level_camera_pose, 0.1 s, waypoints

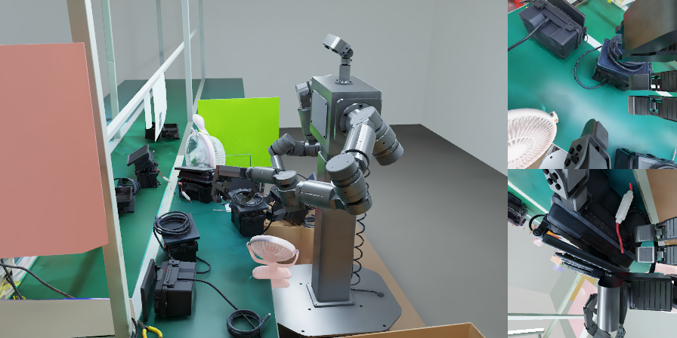R 41 822 1828, -92 21 -34, -34 3 94, 80, tips -59 -48 147, -82 -139 145, -60 -160 143, -6 -90 64. L -70 675 1538, 1 100 -9, -93 4 38, 44, tips -57 83 128, -63 131 123, -41 159 128, -11 105 33. Camera 906, 0 34 94, 100 0 0
R510705707408521466466503594080t500500500i500500500m500500500r500500500 L483669635501600491407504538044t500500500i500500500m500500500r500500500

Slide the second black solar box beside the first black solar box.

R507705706408521468468503595081t500499500m500501500 L483669635501600491407504538046t500501499i500499500m501499500r500500499
